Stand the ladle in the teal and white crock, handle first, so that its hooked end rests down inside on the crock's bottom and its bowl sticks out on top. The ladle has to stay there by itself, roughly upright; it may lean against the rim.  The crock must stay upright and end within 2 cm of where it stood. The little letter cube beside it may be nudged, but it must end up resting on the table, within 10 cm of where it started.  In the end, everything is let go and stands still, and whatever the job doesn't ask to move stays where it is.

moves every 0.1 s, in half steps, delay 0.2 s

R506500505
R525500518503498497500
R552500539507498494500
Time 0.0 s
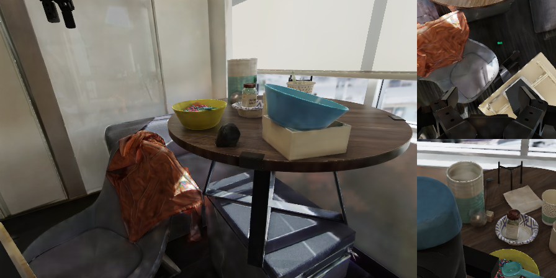C522 R413477389502600501521500402085

R588502567510496492500
R624506594516492490500
R660512622520490485500
R688522646524488482500
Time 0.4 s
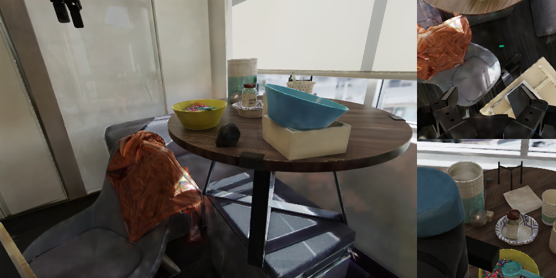C522 R421477394504600504522503402085

R712536666527486479500
R668532632521488483500
R679546642522488481500
R690562651524486480500
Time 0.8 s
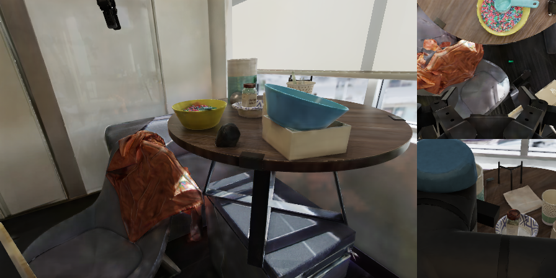C522 R444479412511598514527511404085

R710582670526484477500
R668572637522486481500
R672588643523486480500
R671604645523484478500
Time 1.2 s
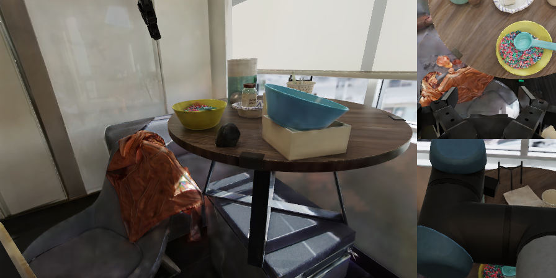C522 R463485427518596523533516407085

R676624654527482475500
R636604620520486481500
R631616618521486479500
R618622612521486479500
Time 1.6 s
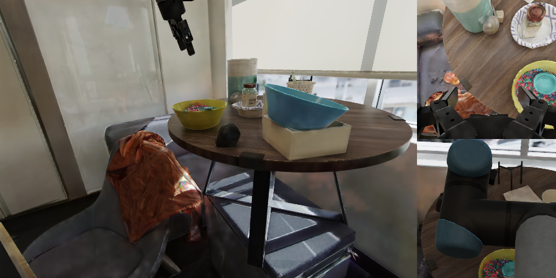C522 R485496444525591534540522411085

R614632610521486479500
R604636603519484478500
R587628588517486482500
R566610572514488484500
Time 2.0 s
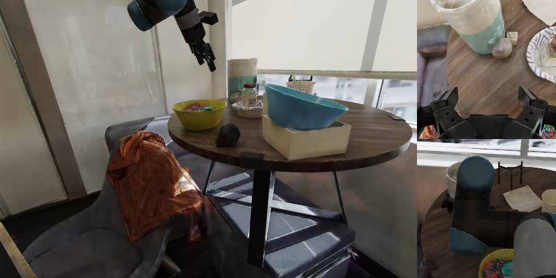C522 R500510458531585543547526416085

R545584551509492489500
R526556534505494494500
R513534519503496497500
R506520511
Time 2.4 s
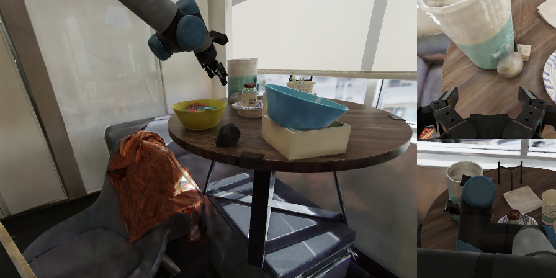C522 R509523467534580550553527420085

R501512507
R498510504
R499508502
R497506501
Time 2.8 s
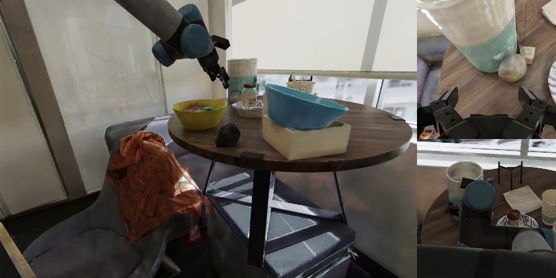C522 R511526469535579551554528421085

R498504499
hold
hold
hold
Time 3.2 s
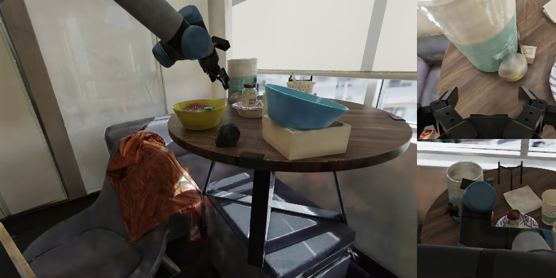C522 R511526469534579551554528421085

R497510505494500495460
R497520512487498490460
R496530518480496486460
R498528519480496486490
R500532520478496485460
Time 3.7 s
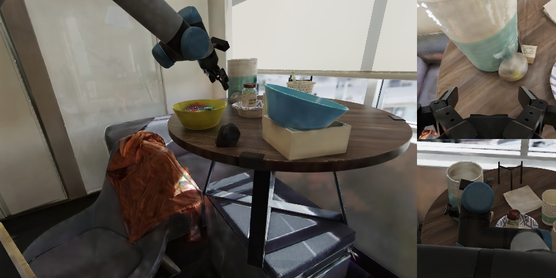C522 R510527470535579550555525420080

R502534521478496485460
R503536521478496485460
R503534521480496486460
R506536520482496487464
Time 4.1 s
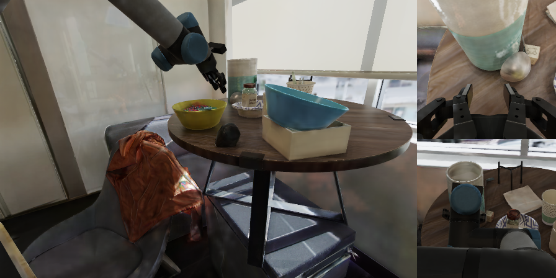C522 R510531472539581543558515420042

R509538519484496488476
R511540518485496489491
R512536517486498491500
R521532507490498493500
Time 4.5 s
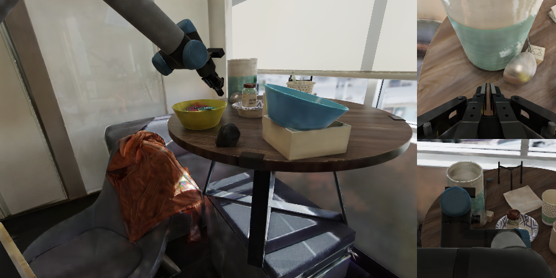C522 R511536474543582537560505420005

R529526500492498494500
R536524494494500495500
R532518493
R537512486
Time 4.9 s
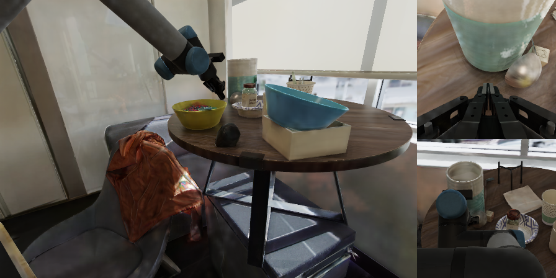C522 R512540476545583534561500421003

R541506483498500499497
R539502483
R542500480499500502497
R543498478
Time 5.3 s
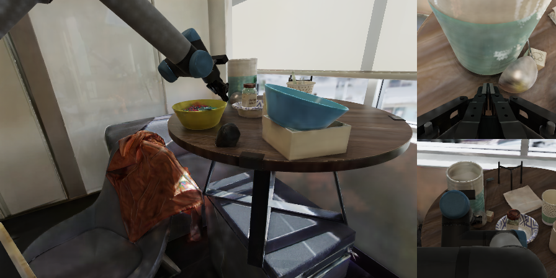C522 R516542474546583533561498421003

R540498479501500503500
R542498480
R543498478501500503500
R540498479
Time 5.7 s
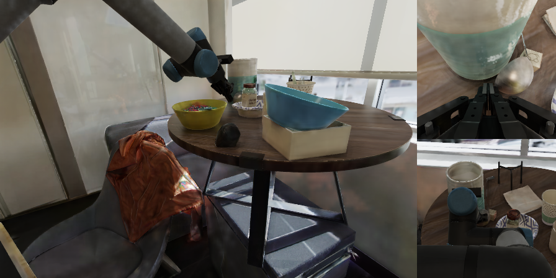C522 R521542472545583533561498421001

R542500480500500504499
R543500478
R540500479
R534498483
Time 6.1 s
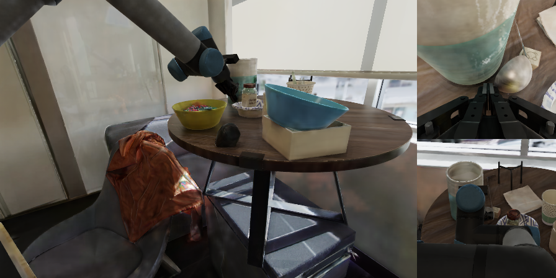C522 R525542470544583533561499421001

R528498487
R515478487
R506458487496500500499
R506440487
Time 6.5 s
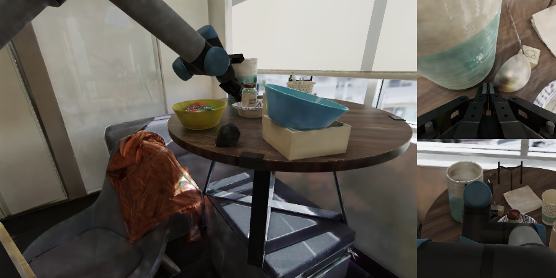C522 R530542468543584533561500421001

R509422486496498500499
R525418489497496501499
R537418491499494502499
R547432493502494501519
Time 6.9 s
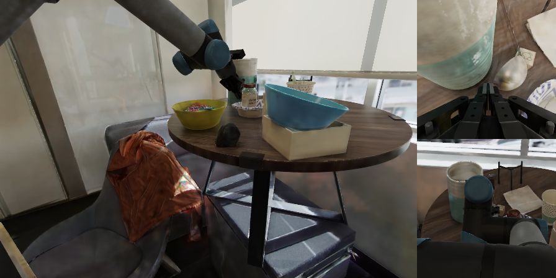C522 R530538467542585532562499421001

R550446497504492502519
R552458497505492503519
R545468499505494503519
R547480499505494504510
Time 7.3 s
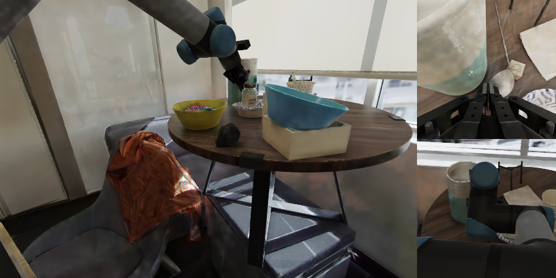C522 R534530466541585533564500423005

R546488501505494504500
R548494500506492507500
R544498500506494507500
R543502502506492507500
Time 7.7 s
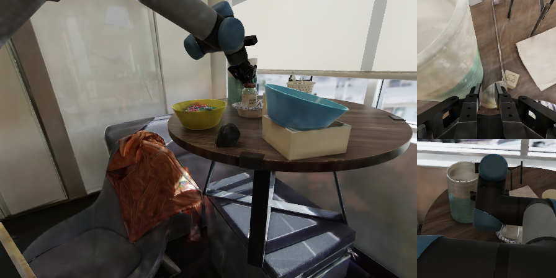C522 R540527467538585537567503426020

R543506502506492507500
R543510502507492508500
R540510503507492508500
R539512502507494508500
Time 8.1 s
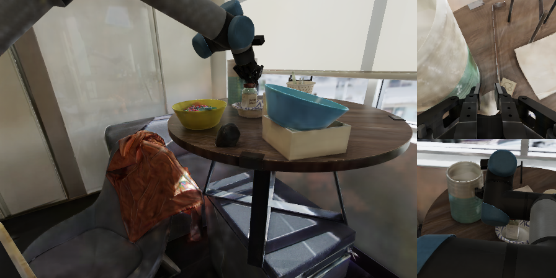C522 R545528467534585540569506428020

R534514502507494508500
R531514503506494507500
R528514502506494507500
R525514503506494507500
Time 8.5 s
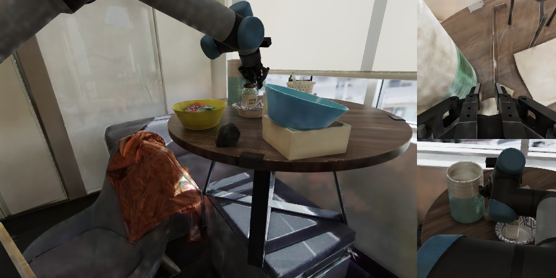C522 R549529468530585544571511430020

R523512502504496506500
R520510500504496506500
R517510501505498504500
R515510500505498504500
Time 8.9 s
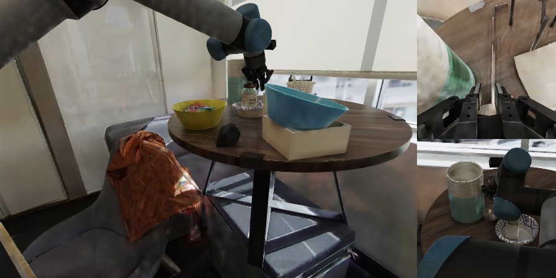C522 R551531469527585546572514432020

R513512501505498504500
R511512501503498503500
R511510501502498505500
R509510500
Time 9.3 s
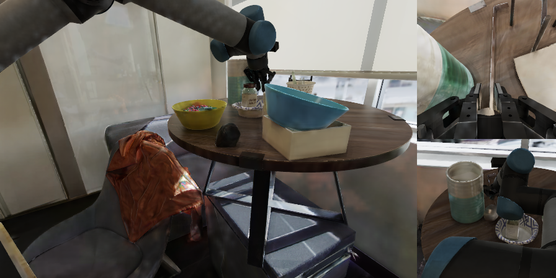C522 R553533469525584548573517434020

R509508500503498503500
R507508499
R507506499503498503500
R507506499
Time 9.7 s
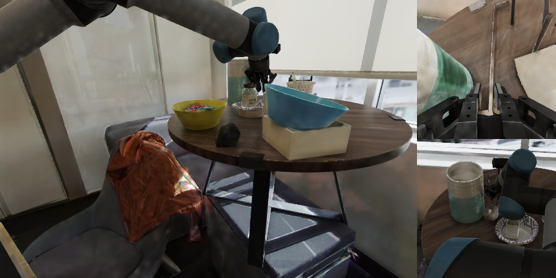C522 R554534469523584549573518434020

R508506497
R508506497501498503500
R508506497
R507506499503498503500
